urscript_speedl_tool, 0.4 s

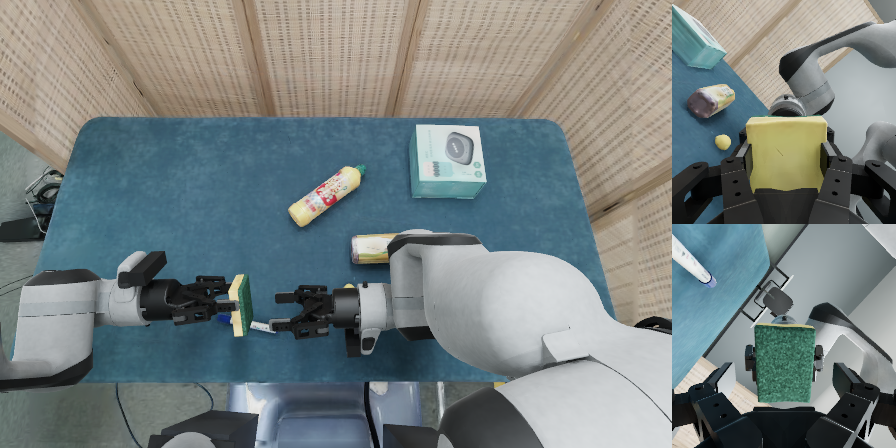R -103 701 92, -100 0 -4, 3 -77 -64, 85. L -177 678 115, 100 0 5, 3 -77 -64, 53. Camera 853, 1 93 36, 100 -1 0

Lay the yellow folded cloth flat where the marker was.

speedl(in_tool([0.002, 0.001, 0.058, 0.00, 0.00, 0.00]), a=5) # right
rq_move(0) # right
speedl(in_tool([0.000, 0.000, 0.000, 0.00, 0.00, 0.00]), a=5) # left
rq_move(217) # left
